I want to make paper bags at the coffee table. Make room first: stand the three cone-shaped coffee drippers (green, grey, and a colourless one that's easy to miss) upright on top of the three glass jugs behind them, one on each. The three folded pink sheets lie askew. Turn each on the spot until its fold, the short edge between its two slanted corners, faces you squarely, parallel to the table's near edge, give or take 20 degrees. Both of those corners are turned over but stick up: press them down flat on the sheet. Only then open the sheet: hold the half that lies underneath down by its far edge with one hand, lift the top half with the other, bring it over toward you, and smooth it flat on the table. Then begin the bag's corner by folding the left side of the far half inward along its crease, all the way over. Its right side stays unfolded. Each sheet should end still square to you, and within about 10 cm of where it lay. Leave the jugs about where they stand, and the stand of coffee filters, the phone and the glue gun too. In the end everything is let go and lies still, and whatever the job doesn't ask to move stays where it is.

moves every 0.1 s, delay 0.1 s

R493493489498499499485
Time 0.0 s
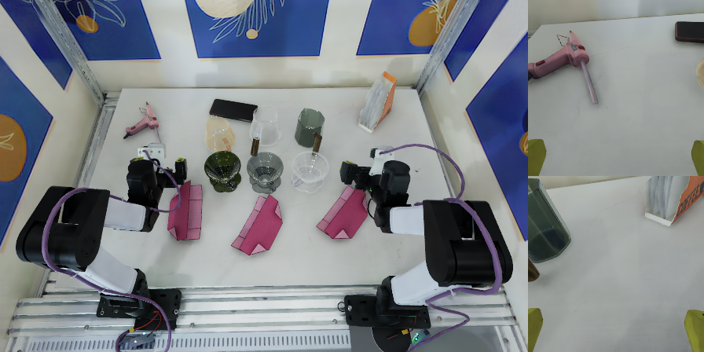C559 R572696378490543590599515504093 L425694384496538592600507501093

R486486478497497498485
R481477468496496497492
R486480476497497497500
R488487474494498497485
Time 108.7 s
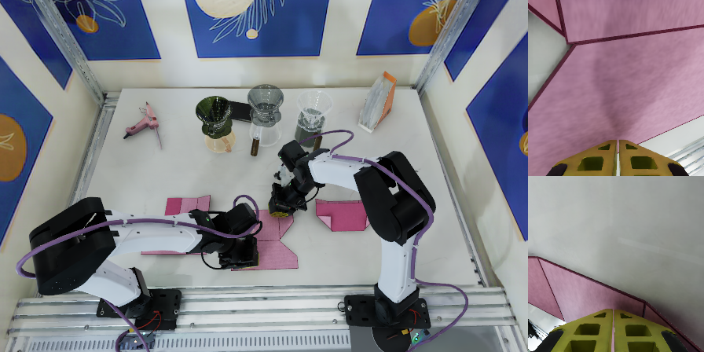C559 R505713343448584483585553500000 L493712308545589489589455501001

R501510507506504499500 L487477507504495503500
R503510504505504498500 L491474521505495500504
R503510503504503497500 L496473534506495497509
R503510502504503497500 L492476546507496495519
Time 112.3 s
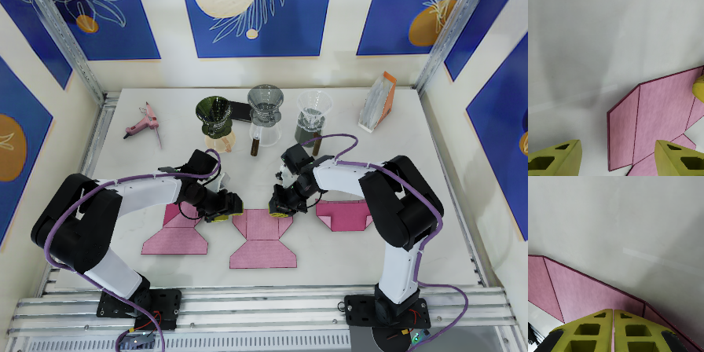C559 R504713344445583487583555500000 L480708343557582500582443503045

R505510501503502496500
R504510501503502496500
R504510501503502497500 L508500498
R505510501503502497500 L515500496501502500500
R505510501503502496500 L518497496
R504510500503502496500 L517494497
R504510500503502496500 L518489501
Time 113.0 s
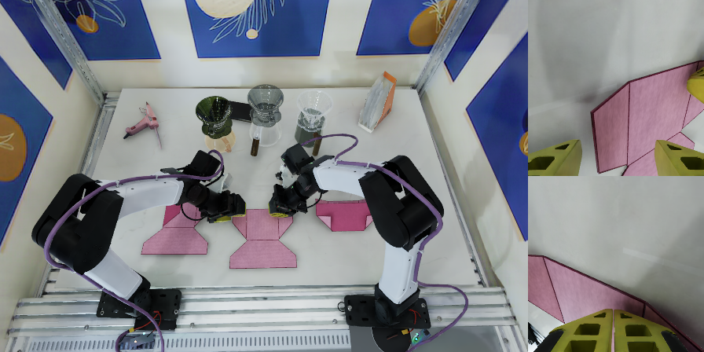C559 R504713344445583487583555500000 L482708341558582499582442500045

R504510501503502496500 L520483505
R505510501503503497500 L523484507500497501492
R505510502503503497500 L523488505499497502492
R505510501503502496500 L521498503497497503485
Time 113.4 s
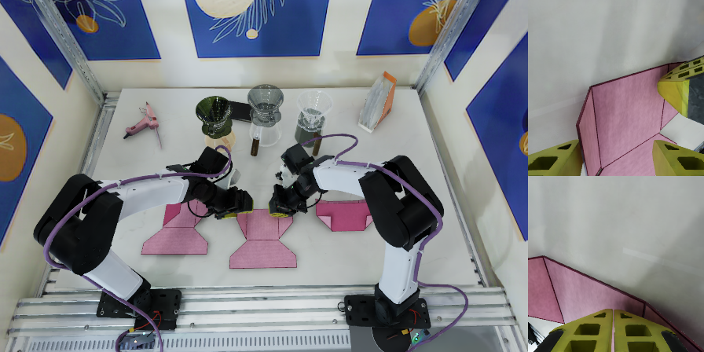C559 R504713344445583487583555500000 L488703343559581500581441498041

R504510500503502496500 L521505502497497503490
R504510501503502496500 L518509501497497503494
R505510501503502496500 L516509501498498502500
R505510501503502496500 L513511504500498501491
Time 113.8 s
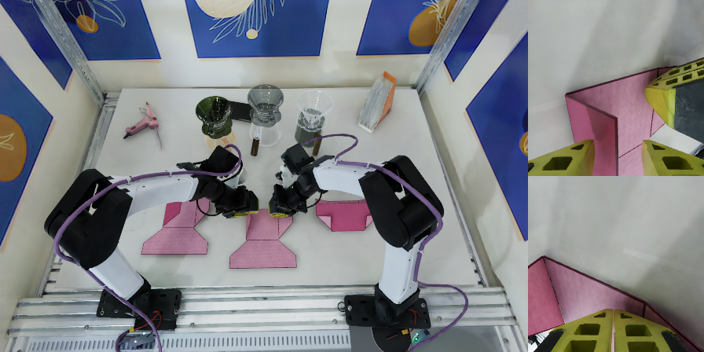C559 R504713344445583488583555500000 L492704343558582498582442500029

R505510501503502496500 L511512505501498501491
R505510501503502496500 L510510505501498501495
R505510501503502497500 L508511503
R505510501503502496500 L506512502
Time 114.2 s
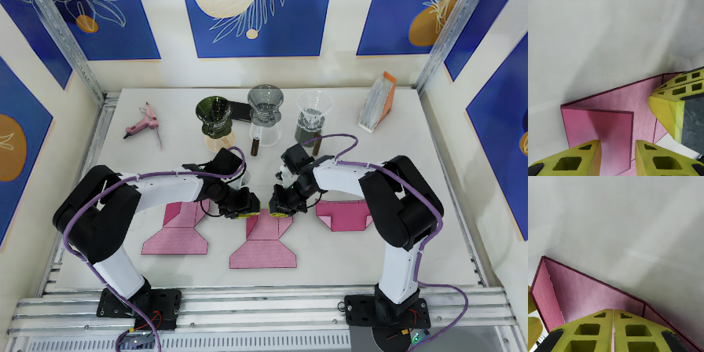C559 R504713344445583488583555500000 L494707343558582498582442501020

R505510501503502496500 L504513500
R504510500503502496500 L502515498
R504510501503502496500 L501518496
R505510501503502496500 L500519495499498503500
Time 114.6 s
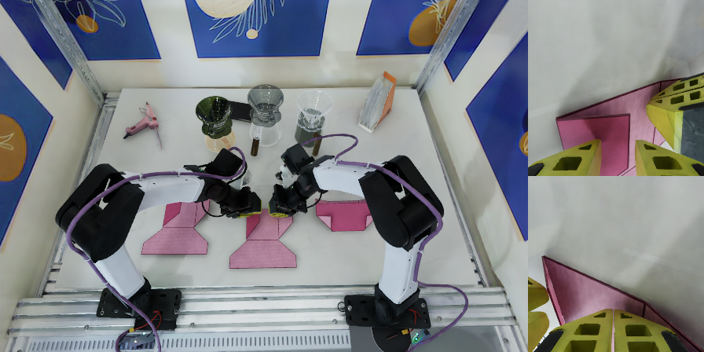C559 R504713344445583488583555500000 L495708345559581500581441500020

R505510501503503496500 L500517495499498503500
R505510501503502496500 L499514495498498503500
R505510501503502496500 L499512495498498504500
R505510501503502496500 L499512495498498504500
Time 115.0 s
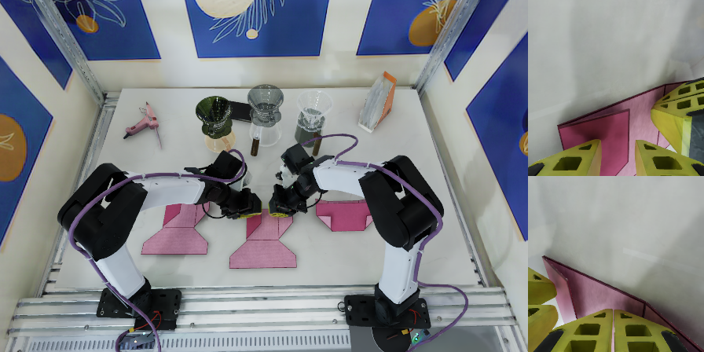C559 R504713344445583488583555500000 L495709345560580500580440499020

R505510501503502496500 L499512495498498504500
R505510501503502496500 L499512495498498504500
R505510501503502496500 L499511495498499503500
R505510501503502496500 L498508495498499503500
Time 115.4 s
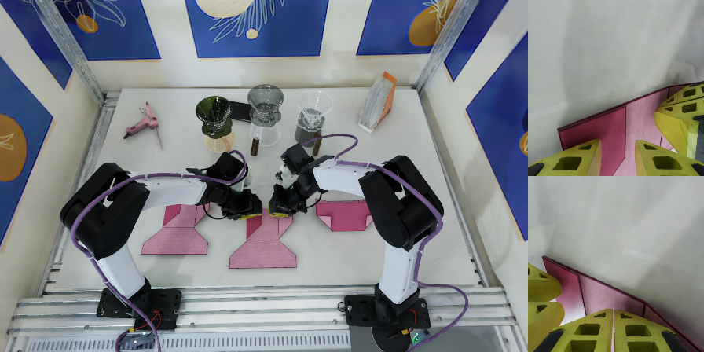C559 R504713344445583488583555500000 L496710345559581501581441500020

R505510501503502496500 L497506496498499502500
R505510501503502496500 L497506496
R505510501503502496500 L496506496
R507496497503503496500 L496506496
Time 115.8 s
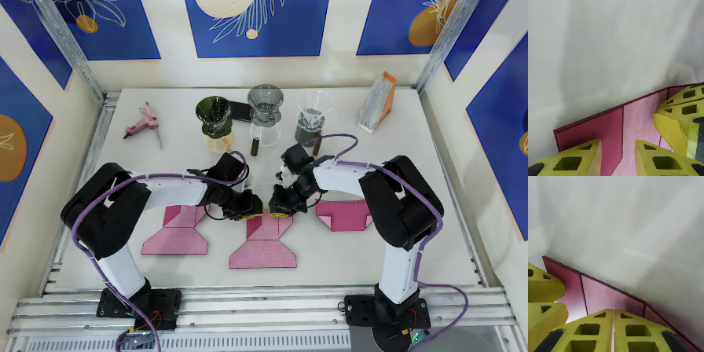C559 R504713344445583488583555500000 L496711344559581501581441501020

R508481493503503496500 L496506496
R510468490503502496500 L496506496
R514449492504502496500 L495487493
R515435496505502496500 L493468490
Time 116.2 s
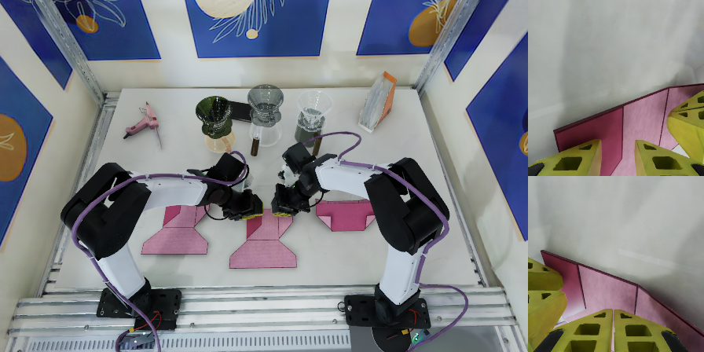C559 R507710343449585489586552500000 L496711344559581501581441501020

R520442501505502496500 L499455493499501502481
R527456502505501496500 L507443499500501500481
R532473499503501496500 L517438508502500496494
R540485495503500495500 L523446510503500495500
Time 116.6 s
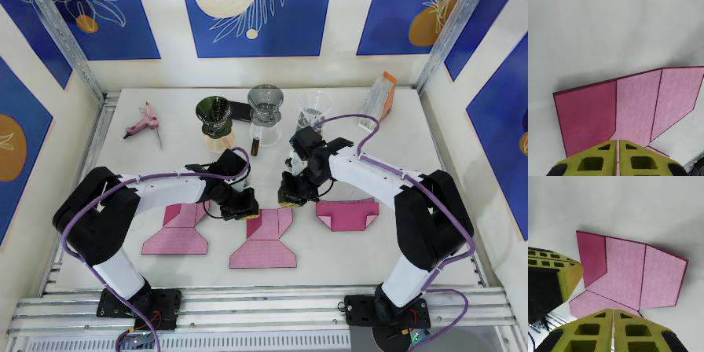C559 R512695344452587492587549499000 L496704342555583498583445503000

R542488496505499496500 L526456507502500496500
R545489496506499497500 L529462507501500496500
R533493494505498498500 L523470507501500497500
R533497491504497497500 L526481507
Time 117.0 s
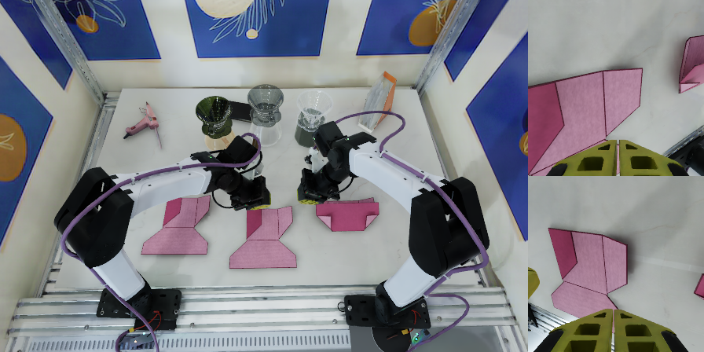C559 R526692344455589493590545497000 L504694344558581499581442501000

R535498490505497497500 L531487506500499498500
R544498490505498496500 L541487507500499497500
R535496493505498497500 L533484507501499496500
R533497493505497497500 L535481509502498495500
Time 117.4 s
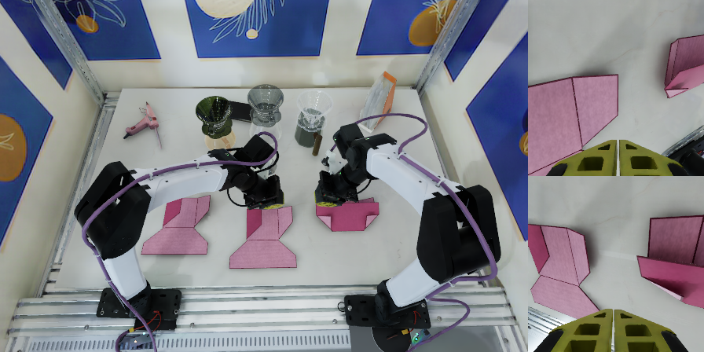C559 R537693343458591494591542497000 L513695344557582497582443502000

R535499492505496497500 L537481511503498494500
R544499490505497496500 L545482511503499494500
R534498491505497496500 L536483510503499494500
R532499492505496496500 L537482511503499493500
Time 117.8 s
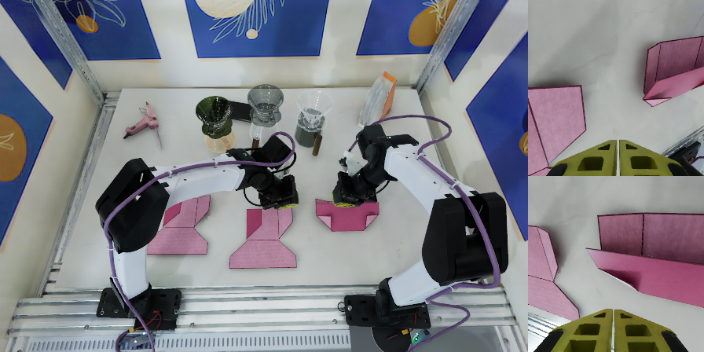C559 R549693343461592496592539497000 L523696345557582497582443503000

R534502493504496496500 L540481512504499493500
R542504493504497496500 L548480513504499492500
R532503493503498497500 L539480510504499493500
R528510491502496497500 L538481509503499493500
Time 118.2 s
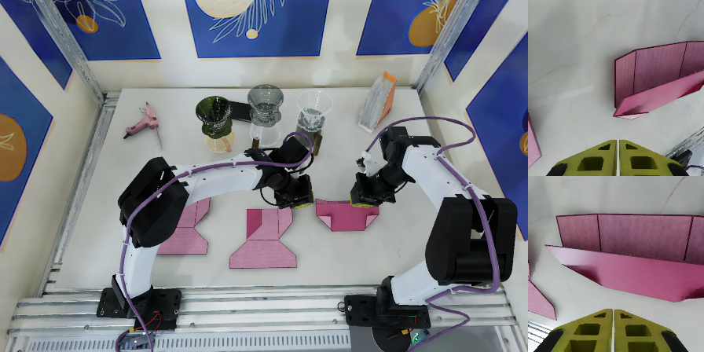C559 R561694343463593498593537497000 L533697345558582497582442503000

R528517489502496498500 L541481511503499493500
R532522488501497498500 L545482513503499493500
R526520492502497498500 L535483509503499494500
R513514497503496498500 L528485506502499495500
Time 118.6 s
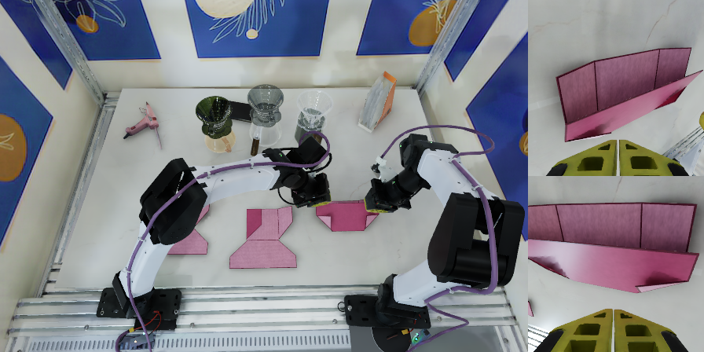C559 R571697340464593497593536497000 L545697347561580498580439502000

R504508501504496498500 L525486507502499496500
R501505502504497499500 L526486508502499496500
R501505501503498499500 L523487507502500497500
R501505501503499499500 L518488505
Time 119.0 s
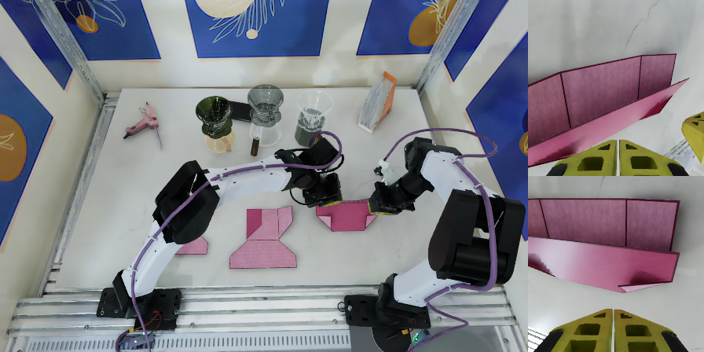C559 R573699339465594497594535500000 L552697348562579499579438502000

R501505501 L515487505
R501503501 L513486505501500497500
R501501502 L512486504501500497500
R501499502 L513486504501500497500
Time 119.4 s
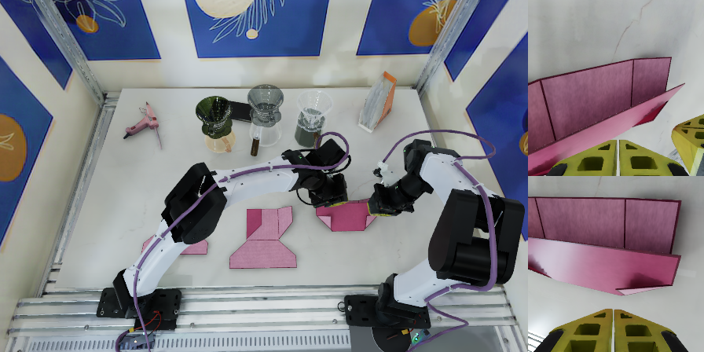C559 R573700339465594497594535501000 L555698348562579499579438502000

L514486504501500497500
R500498500 L511485504501500497500
R500498500 L507485504501500497500
R500498500 L505484504501500497500
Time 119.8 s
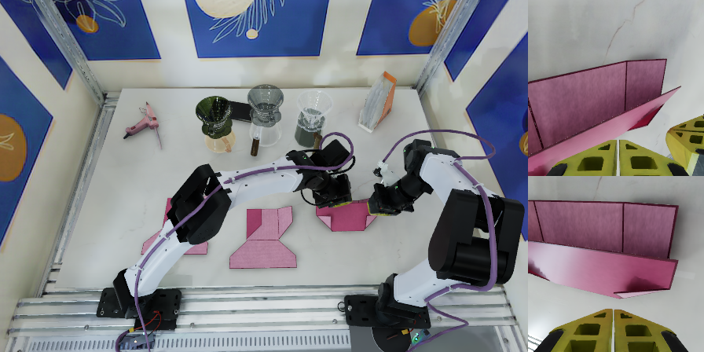C559 R573701340465594498594535501000 L558699348562579499579438502000

R500498500 L505484505502500497500
L505484505502500497500
L505484505502500497500
L505486504501500497500
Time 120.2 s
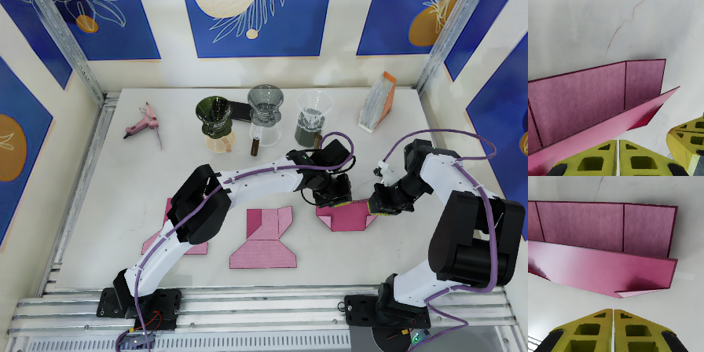C559 R573700340466594499594534502000 L558698348562578499578438503000

L503490503
L500495502
L499498501
hold
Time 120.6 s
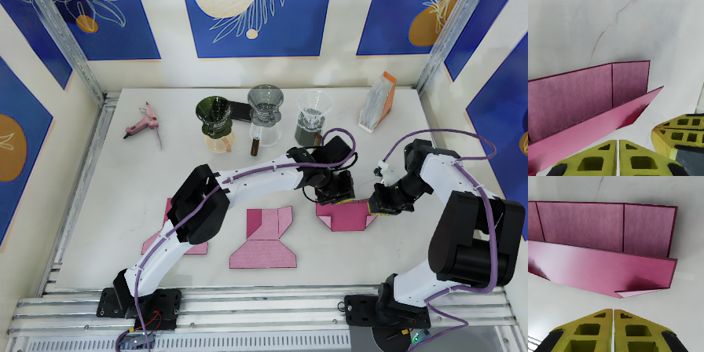C559 R573700340466594499594534502000 L559695349563577500577437502000

L500499502
L500498502
L500498502
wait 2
R500500501 L504513502
R500500502 L507526505
R501506503 L506535505
R501512505 L504539505
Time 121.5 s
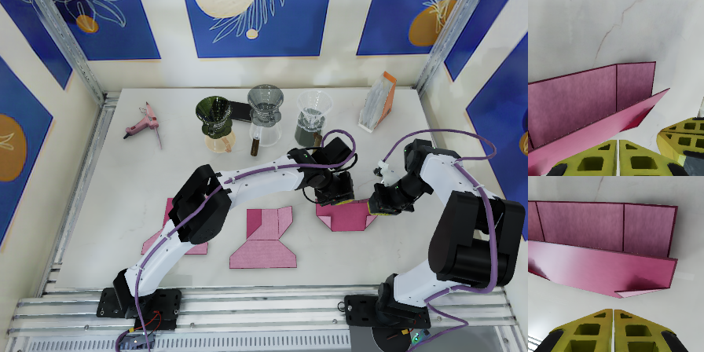C559 R573700340466594499594534502000 L560699349562578499578438502000

R501517506 L503534504
R501522506 L501533504
R501529507 L499531503
R501534508 L496530501
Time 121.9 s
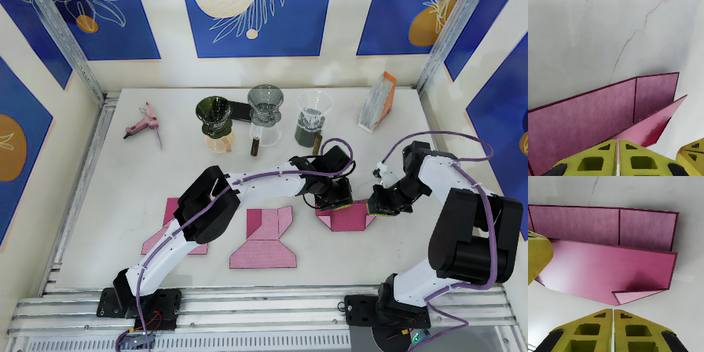C559 R573703340466594500594534502000 L561706349563577500577437502000

R500534502 L496524501
R499531497 L497518501
R500520498 L494515500
R500512502 L492515499
